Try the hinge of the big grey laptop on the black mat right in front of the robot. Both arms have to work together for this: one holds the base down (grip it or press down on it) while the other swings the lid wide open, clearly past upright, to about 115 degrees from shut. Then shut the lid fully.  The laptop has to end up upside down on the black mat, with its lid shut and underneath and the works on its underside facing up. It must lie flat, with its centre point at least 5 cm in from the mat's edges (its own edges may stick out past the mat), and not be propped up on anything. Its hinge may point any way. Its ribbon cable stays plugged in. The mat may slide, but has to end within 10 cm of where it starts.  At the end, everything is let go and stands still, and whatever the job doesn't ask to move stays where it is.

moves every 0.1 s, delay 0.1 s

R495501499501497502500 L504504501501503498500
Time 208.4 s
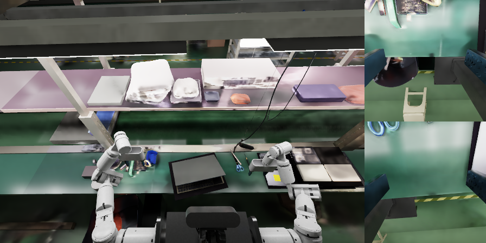C550 R624789362501600499600499496094e653748317 L415751365501600498600499500095e378716333

R488504497501493505500 L509508501501506495500
R487505497502493507488e513499491 L511510500501507494489e485499492
R487505496503493507488e517497490 L512511499502508494488e483498490
R487504495502492506494 L512510499502508494494
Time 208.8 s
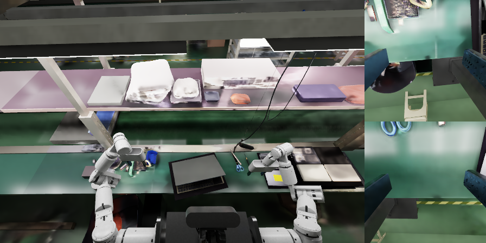C550 R620789362494600503600506504086e655749315 L419754366508600500599492492087e375718331

R488505496502492505500 L510510499501507495500
R488505497502493505490 L510510499501506495492
R487504496502493506490e513499490 L511510498502507494492
R486504496503492507495e514498489 L511510498503508494500e491509491
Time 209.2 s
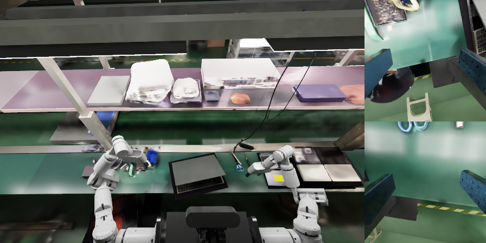C550 R616790361486599506598513514077e659750312 L423758365516599501597484481078e372721328

R488504496503493506500 L510509498502507495500e492507492
R488505496503493505490 L510510497502506495492
R487505496503493505490 L512510497503507494492
R486505495503493506495 L512511497503507494500
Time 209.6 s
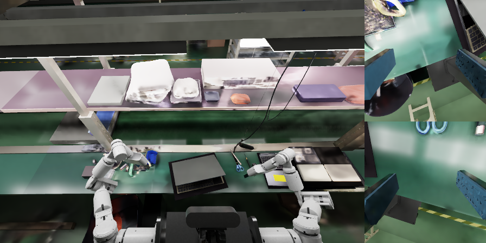C550 R611791361477597510595519525069e663750307 L427762365525597504593478470071e369725325

R487504496503493505500 L511510498502506495500
R488504496503493505491e508501489 L510510497502507495492
R487504496504493506491e510501487 L511510497503507494492
R487505495504493506495 L512510497503507494500
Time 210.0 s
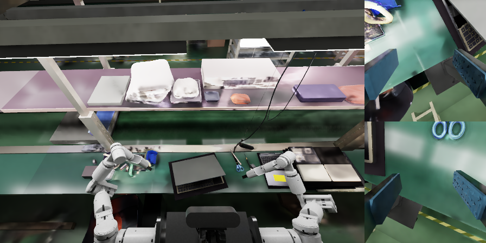C550 R606792360469594514590525536061e665751303 L431766365533594505587472460064e367728321

R487505495503494505500 L511509497503506495500e469472486
R487505496504494505490 L511510496504506495492e453441481
R487505496505493505491 L507510497505506495492e464441482
R487504495505493505495 L510509496504506495500e482466488
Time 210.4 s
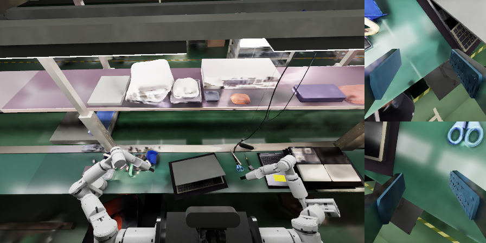C550 R602794360461590517584528546052e668753298 L436770365541591508580468450057e355716315

R487504495504494505500 L509508496503506495500
R488504496504494505490e506501488 L509509496504506495492
R487505496505493505491e507501487 L511511495504506495492e492481493
R487505495505494505500 L511509496504506495500
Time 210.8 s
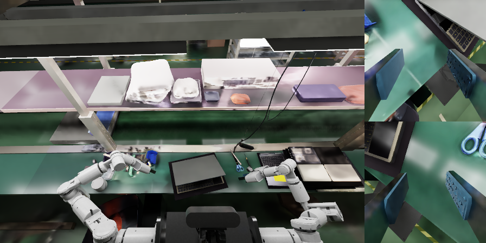C550 R597795359453586521578529556044e670755293 L439773364548587510573466440050e350706311

R488504495504494505500 L510508495504505495500
R488504496505494505490 L511508495504505494491
R486504496506495505490 L511510494504505494492
R486504495505494505495 L511511494505505495500
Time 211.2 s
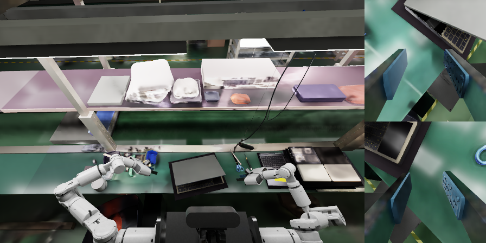C550 R592796358445580523570529565036e671757287 L443777364556582511565466432042e348704309

R487504495505494504500 L511510494505505496500
R488504496505495504490e503502488 L511509493505505496491
R487504496506495505491e503502487 L511509493504506494492
R492503496503497503500 L507506495502503496500
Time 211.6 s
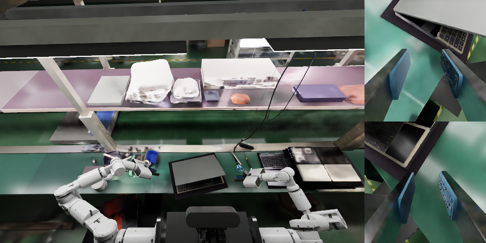C550 R588797358439575526563526573027e671758283 L447781362563577512555467424035e347708307

R497502496 L503502496
R498501497 L502500497
R498501498 L502500497
R497501498 L502501497
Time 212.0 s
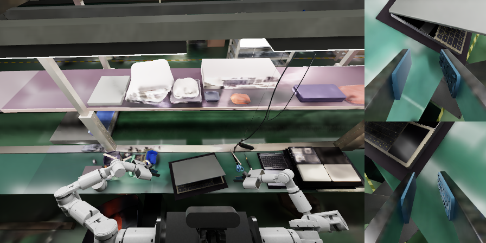C550 R587797357437573526561526575026e671759281 L448782362564576512553467422034e347709307

R497501497 L502501498
R499501498 L502500499
hold
hold
hold
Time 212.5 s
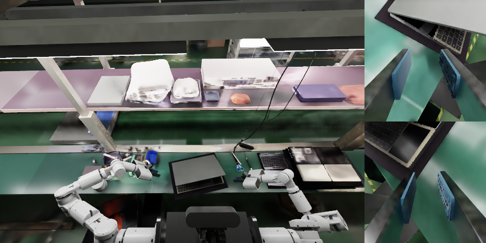C550 R586797357437573526561526575026e671759281 L448782361564576511553466422033e347709307

hold
R496501500502498502475 L504504500503502498466
R493501499505497503475 L508507500505505496466
R491502498506497503486 L509509498505505495477
R491503499506496504500 L510509497505505495491e500530490
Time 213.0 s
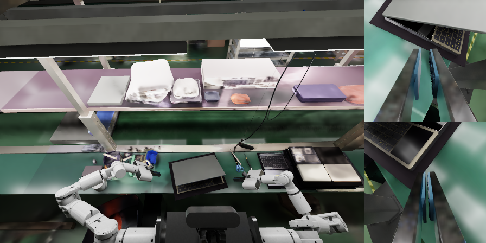C550 R585798357434570527558524578001e671760279 L451784361568572512548468418005e347712306

R491502498505496504500 L510510497506505495500e501535489
R492502498505497503500 L509511496505505495500
R491502499506497504500 L509511494505505495500
R491502499506497504500 L510509495506504495500e502524489
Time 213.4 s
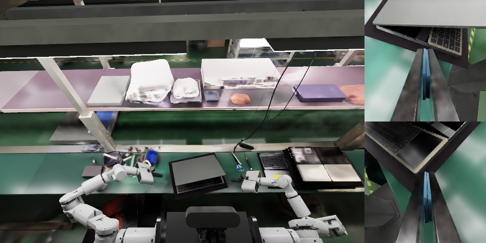C550 R580799356429564529552519583000e669763274 L455787360574566512539473412000e347722303

R491502498506497503500e499502492 L510509495506504495500e504526489
R491502498506497504500e499502493 L510510494506504495500
R492502499506497504500 L510509494505504496500
R491502499506497503500 L509509494506504496500
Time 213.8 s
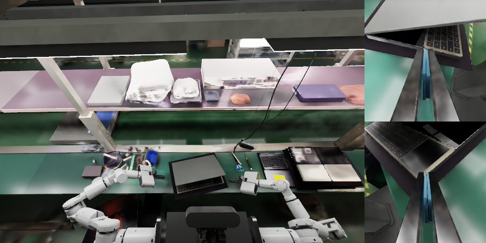C550 R577799356424557532546513588000e668765270 L459791358579559513531479407000e348731299

R491502499506497503500 L509508494506504495500
R491502498506497504500 L509509494506504495500
R495501499503498502500 L506505496503502497500
R494502500502499501500 L506505495503502497500
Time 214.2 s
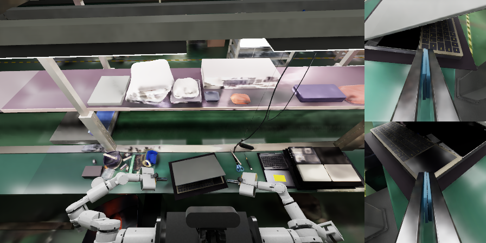C550 R573800355420551532541507591000e665768267 L463795355584553513524486404000e350737295

R491502500504499502500 L508507495506503496500
R490502500503499503500 L508509493505502496500
R491502500503499502500 L507507494505502497500
R492501501503499501500 L507506495504503497500e504508496
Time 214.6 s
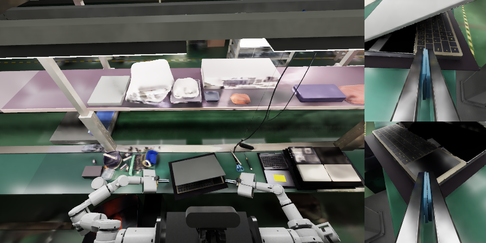C550 R570801355418547533540504592000e662770266 L466797353587548514520493402000e352743293

R495501500 L504503497502501498500
R495501501501499501500 L502501498501500499500
R493501501 L503502497502501499500
R493501501 L503503497502501499500
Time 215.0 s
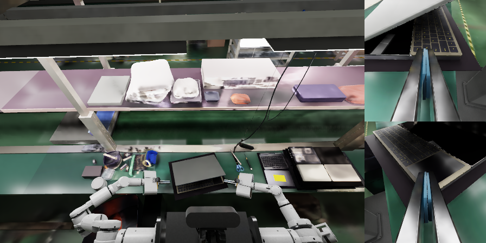C550 R567802355417545533538502592000e659771265 L467799352588545514518497402000e353745291

R494502502 L502502498501501499500
R494501502501500501500 L502502498501501499500
R495501501 L502502498501500499500e499498501
R495501501e502499502 L501501498501500499500e498496502
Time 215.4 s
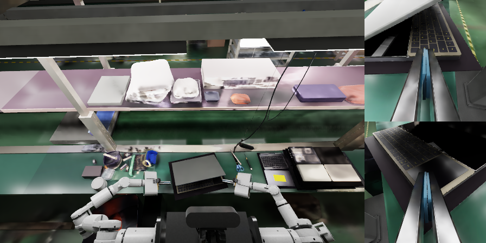C550 R564802356417544534538502592000e657772266 L468800351589543514516498401000e353747290

R496501501e502498503 L501501499
R497501500501500500500 L502501498501501499500
R497501500 L501501498
R496501501 L501501499
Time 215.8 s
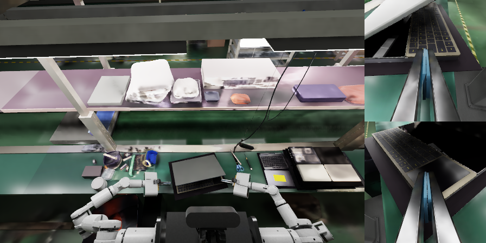C550 R563802356417543534538501592000e657772267 L469800350590542514515500401000e353746290

R498500501
R498500500
R498501500 Le497494504
R498501501501499500500 Le497493505
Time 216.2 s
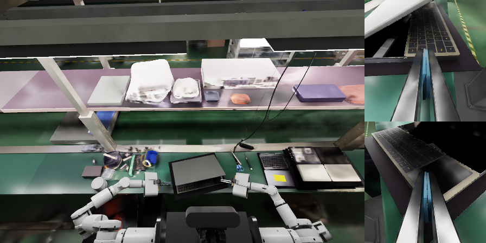C550 R562803356417544534538501592000e656773267 L469800350590541514515500401000e353747290

R498500501
R498500500
R498501500
R498501501
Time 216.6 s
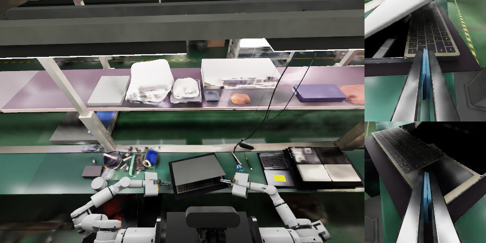C550 R561803356416543534537500593000e656773267 L469800350590541514515500401000e353746291

R497500501
R497500500
R498501500e503498501
R498501501e503498501 Le498494504
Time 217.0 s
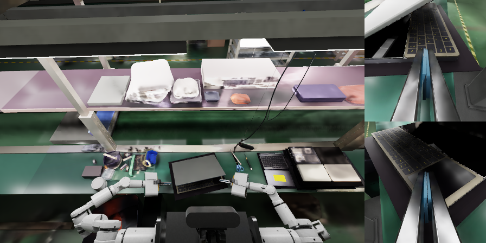C550 R560803357416543534537500593000e655773268 L469800350590541514515500401000e353745292

Le498494504
hold
hold
hold
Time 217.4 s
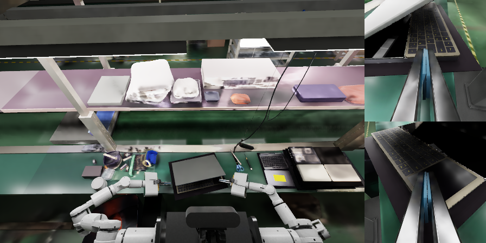C550 R559803357416543534537500593000e656773268 L469800350590541514515500401000e353744292

hold
hold
hold
R499502501 L504499500
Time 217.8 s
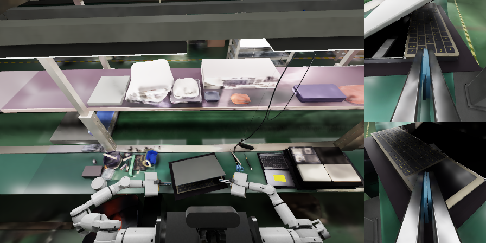C550 R559803357416543534537500593000e655773268 L469800350590541514515500401000e353744293

R499504502 L508498501
R499505502 L510498503
R499505501 L511498503
R500504501 L511497502501500500500
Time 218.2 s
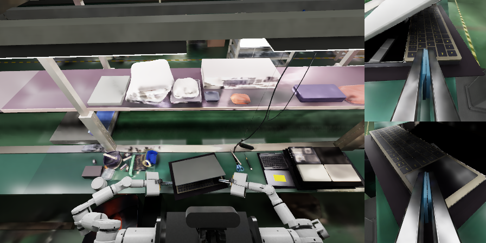C550 R559805357416543534537500593000e655773268 L472800351590542514516500401000e354744295

R500502501 L506498502
R499502500 L506499502
R500502500 L508500502e505508500
R500502500 L508500501e506509498
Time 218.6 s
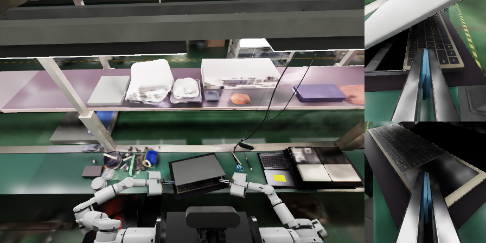C550 R559806358416543534537500593000e654774268 L476799352590542514516500401000e355744297

L507501501
R500501500 L506500501
L506499501
R500501500 L505500501
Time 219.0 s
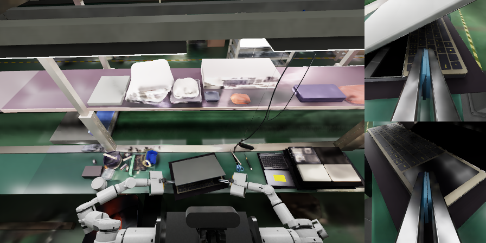C550 R559807358416543534537500593000e654774268 L479800352590542514516500401000e357747297

L505500501e504508497
R500501500 L505500501e505509496
L503501501
R500501500 L503500500
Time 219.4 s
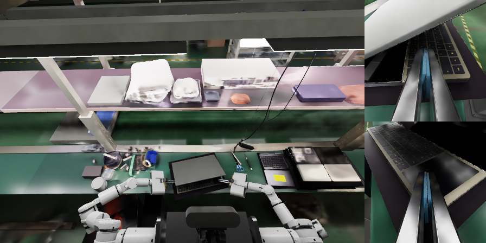C550 R559807358416543534537500593000e654774268 L481800353590542514516501401000e359749297

L503500500
R500501500 L503500501
L503500501e504507496
L502500501e504508495
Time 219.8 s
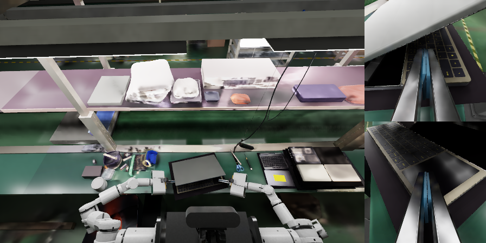C550 R559807358416543534537500593000e653774268 L482799353590542514516501401000e360750298

L502500500
hold
R499501500 L502500500
Re505497501 L503500500
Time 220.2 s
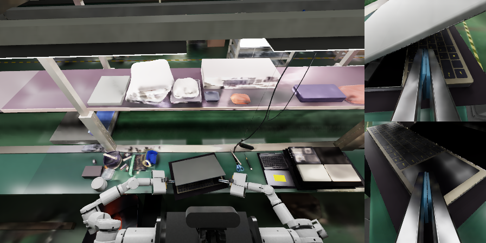C550 R559807358416543534537500593000e653774268 L482800353590542514516501401000e361751297

Re505497501 L503500500
R501501500 L502500501
L502499501e503506496
L502500500e504507496
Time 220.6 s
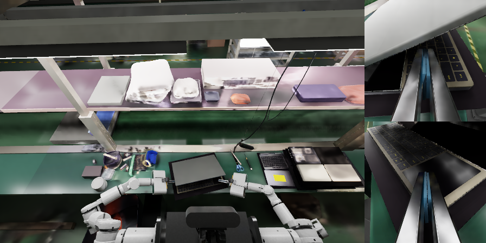C550 R559807358416543534537500593000e654774269 L484800354590542514516501401000e361752297

L503501500
L502500500
hold
hold
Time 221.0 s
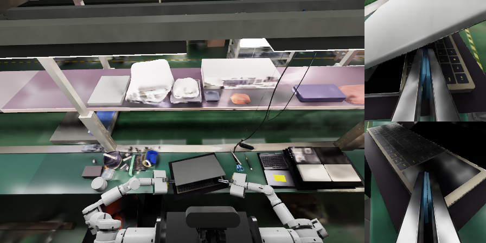C550 R559807358416543534537500593000e654774269 L484800354590542514516500401000e362753297

hold
L499498501
L499495502
L500492503
L500489504
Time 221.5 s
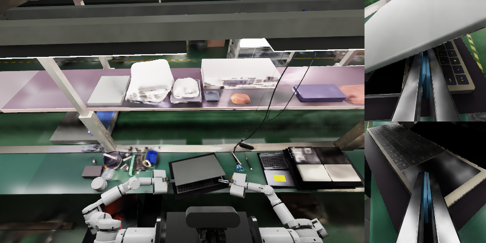C550 R559807358416543534537500593000e654774269 L484798354590541515516500401000e362753297

L499487505
L498487506
L499487507e500498502
L499487506e500499502
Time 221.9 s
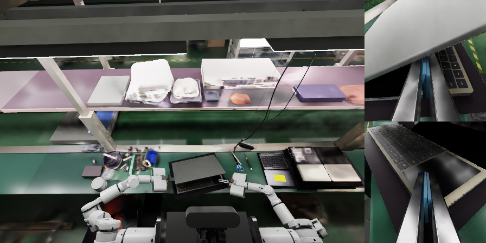C550 R559807358416543534537500593000e654774269 L484794356590542514515500401000e361750299

L499487507
L499488508
L499487508
L499487508
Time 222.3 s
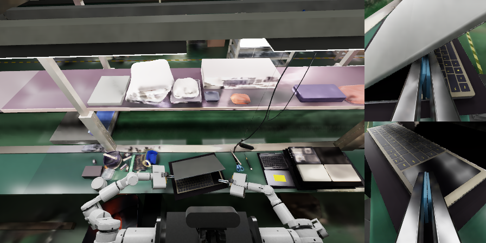C550 R559807358416543534537500593000e654774269 L483789359589542514515500401000e361749301

L499490506
L499491507500498499500
L498490509
L498489509501499500500
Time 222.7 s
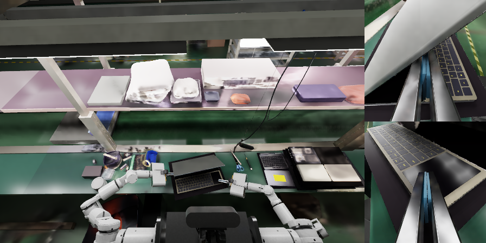C550 R559807358416543534537500593000e654774269 L482785362590542515517499401000e361747302

L499488509501498500500
L499491507
L498492508500498500500
L498491511500497500500
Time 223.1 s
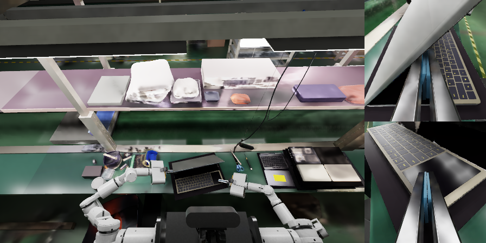C550 R559807358416543534537500593000e654774269 L482781365589542518519500402000e360745304

L498491512501497500500
L498491511500497500500
L498493508500497500500
L498493509501497500500
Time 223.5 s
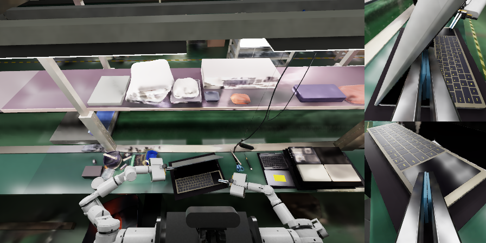C550 R559807358416543534537500593000e654774269 L481777370588542522524499403000e360743305

L498493511501496500500
L498492512500496500500
L498492512500496500500
L498494509
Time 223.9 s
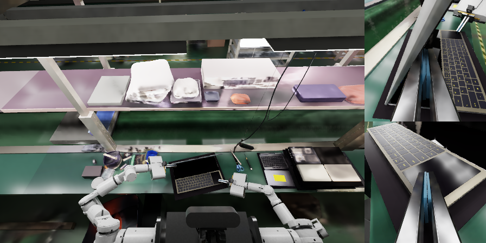C550 R559807358416543534537500593000e654774269 L480774374587542527530499404000e360742306

L498495510501497500500
L497495513500496500500
L497494513501496500500
L498493513501496500500
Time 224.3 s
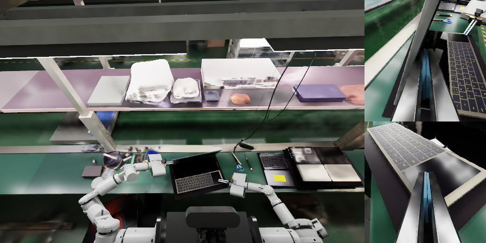C550 R559807358416543534537500593000e654774269 L479772379585542531534500406000e360741307

L498496510
L498497510500497500500
L498496513500496500500
L497496514501496500500
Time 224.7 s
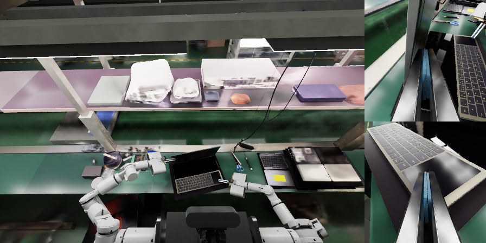C550 R559807358416543534537500593000e654774269 L478771383584542535539500408000e361741308

L497495514500496500500
L498497510500497500500
L498498510501497500500e504506500
L497498513501496500500
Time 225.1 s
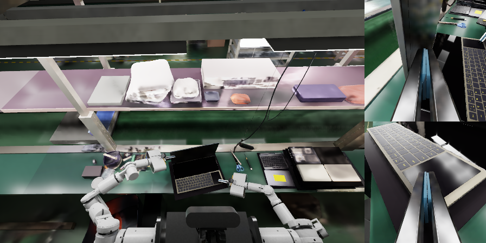C550 R559807358416543534537500593000e654774269 L477769389582542540544500410000e362742309

L497499514500496500500
L497499515500496500500
L498499510500497500500
L498499510500497500500
